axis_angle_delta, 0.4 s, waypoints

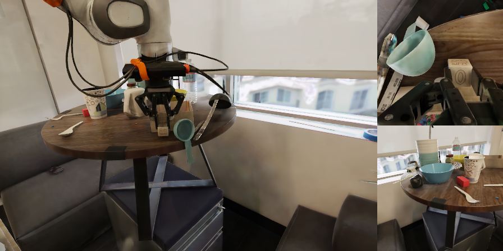R 449 -221 36, 0 1 -100, -58 82 1, 30. Camera 71 -588 231, 75 55 -36, 57 -82 -5

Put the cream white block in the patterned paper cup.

position: 0.2 1.4 10.3; rotation: -0.95 0.29 0.13 0.4; gripper: 0.0
